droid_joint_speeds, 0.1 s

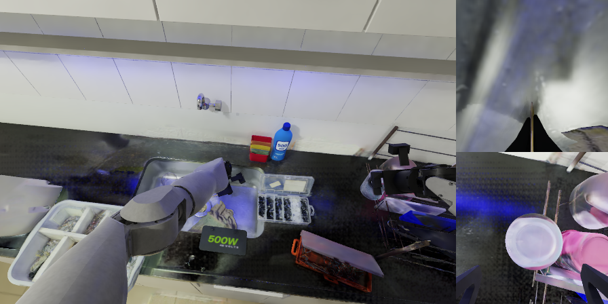R joints 0 -74 25 114 -94 -38 -43, 502 -430 208, 50 -13 -86, 0 -99 15, 90. L joints 49 7 -93 -26 18 34 39, 628 88 -130, 3 2 -100, -94 -34 -3, 2. Torso joints -45. Base. Head 0 54. Camera 160 59 820, 59 0 -80, 0 -100 0

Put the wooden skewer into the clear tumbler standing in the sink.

[0.00, 0.00, 0.00, 0.00, 0.00, 0.00, 0.00, 0.00, 0.00, 0.00, 0.00, -0.03, 0.00, 0.00, -0.05, 1.00, 0.000, 0.000, 0.000, 0.00, 0.00, 0.00]
